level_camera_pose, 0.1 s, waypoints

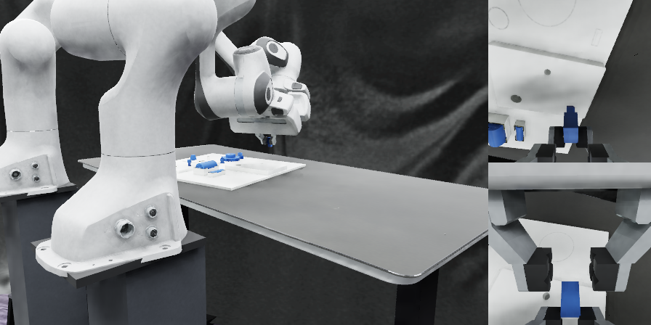R 69 140 1137, 22 84 50, 91 0 -40, 11. L 81 108 1161, -23 82 -52, 92 0 -40, 22. Camera 235, 0 18 98, 100 0 0
R517535534522584550591500460011 L520527540477582448592500460022

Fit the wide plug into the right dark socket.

R517535534522584550591500460000 L520530541477582448592500460024
